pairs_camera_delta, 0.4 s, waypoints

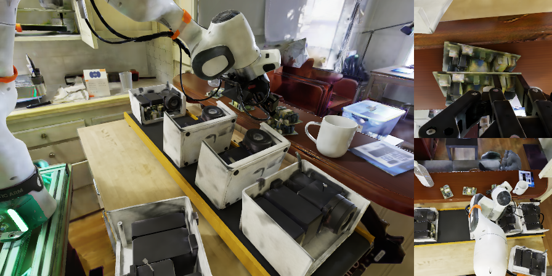R 212 -92 758, 49 60 63, -46 -44 77, 24. Camera 496, 3 -87 -49

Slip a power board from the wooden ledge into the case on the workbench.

position x=-43 y=-38 z=-89 rotation rx=+23.0 ry=+11.3 rz=+5.9 grip=-24
